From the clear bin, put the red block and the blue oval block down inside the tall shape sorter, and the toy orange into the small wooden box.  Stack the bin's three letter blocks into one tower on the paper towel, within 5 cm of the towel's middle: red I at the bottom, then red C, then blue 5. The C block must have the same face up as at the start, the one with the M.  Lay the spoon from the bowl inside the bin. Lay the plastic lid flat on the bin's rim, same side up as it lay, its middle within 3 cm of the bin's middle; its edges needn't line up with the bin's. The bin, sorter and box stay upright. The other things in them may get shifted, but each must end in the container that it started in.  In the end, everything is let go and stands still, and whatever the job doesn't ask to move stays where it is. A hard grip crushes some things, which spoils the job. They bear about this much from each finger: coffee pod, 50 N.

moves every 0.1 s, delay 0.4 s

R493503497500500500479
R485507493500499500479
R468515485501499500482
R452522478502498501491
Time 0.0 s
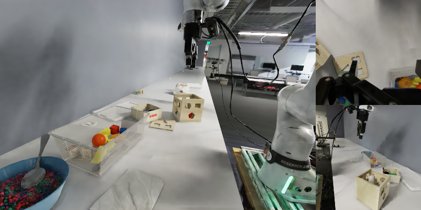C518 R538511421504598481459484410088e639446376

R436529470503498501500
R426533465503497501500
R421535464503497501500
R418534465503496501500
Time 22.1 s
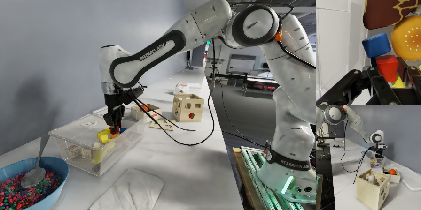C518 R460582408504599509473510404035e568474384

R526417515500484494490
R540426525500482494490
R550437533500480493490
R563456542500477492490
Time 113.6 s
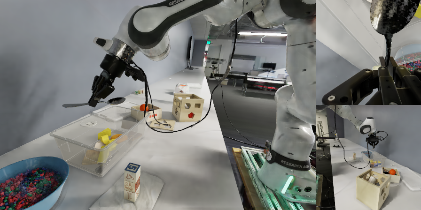C518 R449545373458587476563510423010e589457380

R496552499501483499491
R497535500501490500491
R499523501502495500491
R500511503
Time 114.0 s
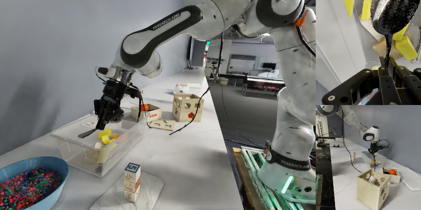C518 R453569375474590466588509454010e580464386

R501504504
R501501504
R502501504
R503502504
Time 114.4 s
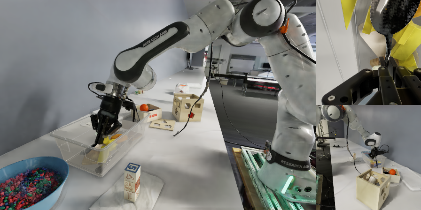C518 R452581374478590463593508464010e573470389

R503502504
R503502504
R503502503
R503502502
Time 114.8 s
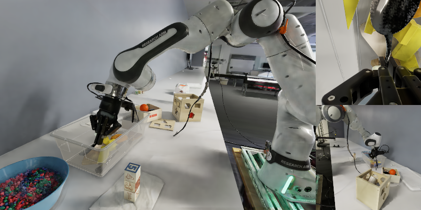C518 R452581374478590463593508465010e573471389

R503501501
R503501501
R502499500
R502498500
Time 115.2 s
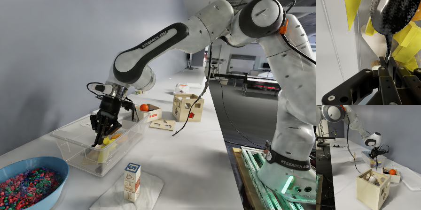C518 R452581374478591464594509466010e573471389

R502498500
R502498500
R502498500
R501498500
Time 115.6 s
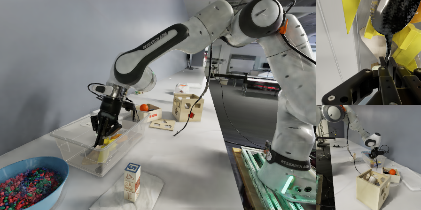C518 R452582375478591465593509465010e573471389

hold
hold
hold
hold
hold
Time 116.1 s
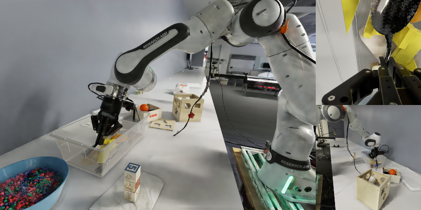C518 R453581375478591465593509465010e573470389

R500500500500500500517
R500500500500500500517
R500500500500500500516
R500500500500500500507
hold
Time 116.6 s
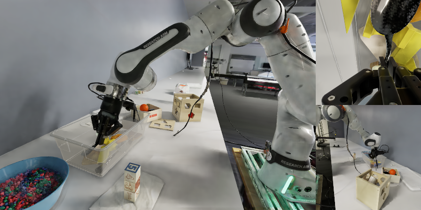C518 R453581375478591465593509465010e573470389

hold
hold
hold
hold
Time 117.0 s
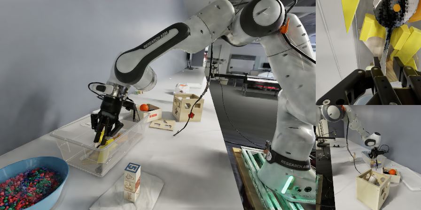C518 R453581375478591465593509465026e574470389

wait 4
R499491499
R499482499
R500463503
R501446507501501499500
R504437523502502499500
R505434538504503499500
R507446558505504499500
R509459572505504499500
